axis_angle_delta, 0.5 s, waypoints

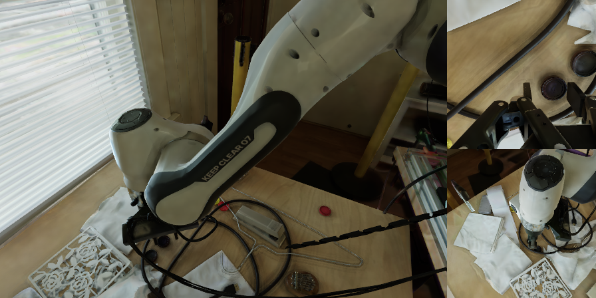R 692 176 27, -3 -1 -100, 85 52 -3, 45. Camera 472 479 600, 19 -74 -64, -97 -26 1

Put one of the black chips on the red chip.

position: 0.7 0.0 -1.5; rotation: 0.24 -0.96 -0.13 1.5; gripper: 4.6
